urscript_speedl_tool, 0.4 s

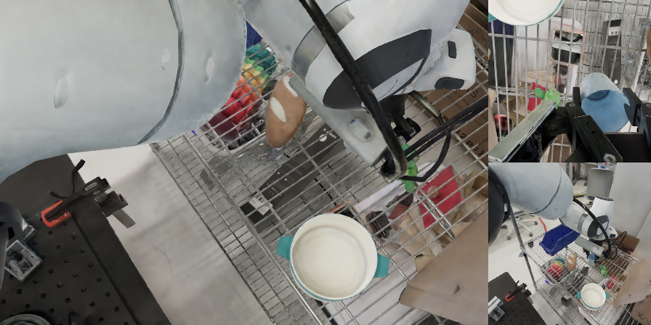R 165 689 324, 1 100 -2, -65 2 76, 48. Camera 825, 0 93 37, 100 0 0

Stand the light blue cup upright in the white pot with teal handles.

speedl(in_tool([0.143, -0.124, 0.004, 0.01, -0.01, 0.00]), a=5)
rq_move(233)
